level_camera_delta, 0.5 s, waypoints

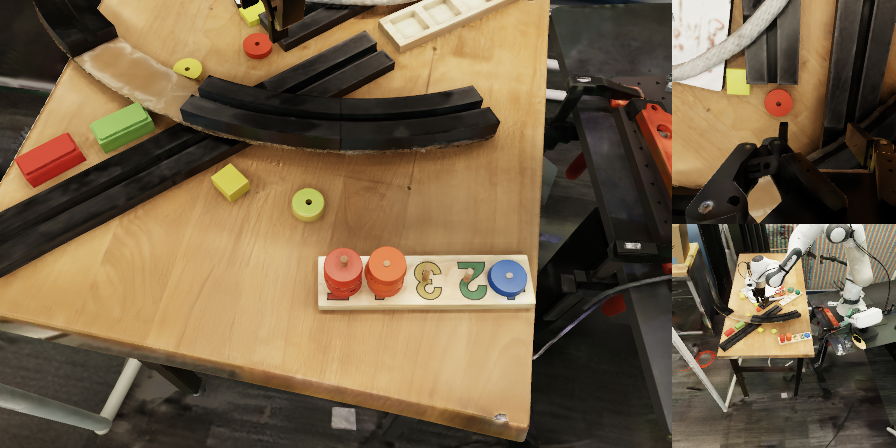R -79 456 494, -2 100 3, 58 4 -82, 54. Camera 544, 0 89 46, 100 0 0

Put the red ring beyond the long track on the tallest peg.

R479546532496481498501
